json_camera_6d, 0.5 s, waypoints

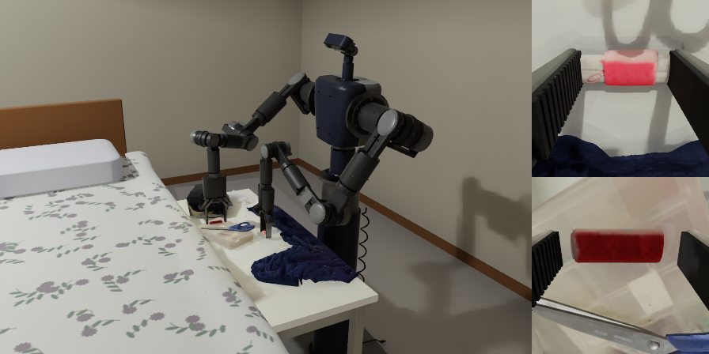R -199 178 1948, 0 94 33, 95 -11 29, 66. L 0 218 1920, -1 94 34, -37 -32 87, 50. Camera 879, 0 -94 -34
{"right": {"position": [-0.199, 0.178, 1.948], "rotation": [-0.309, -0.311, 0.899, 0.951, -0.105, 0.291], "gripper": 0.066}, "left": {"position": [0.000, 0.218, 1.920], "rotation": [-0.928, 0.121, -0.351, -0.371, -0.321, 0.871], "gripper": 0.050}}

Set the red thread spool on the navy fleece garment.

{"right": {"position": [-0.201, 0.175, 1.948], "rotation": [-0.311, -0.312, 0.898, 0.950, -0.106, 0.293], "gripper": 0.040}, "left": {"position": [0.000, 0.217, 1.920], "rotation": [-0.928, 0.126, -0.350, -0.372, -0.320, 0.872], "gripper": 0.064}}
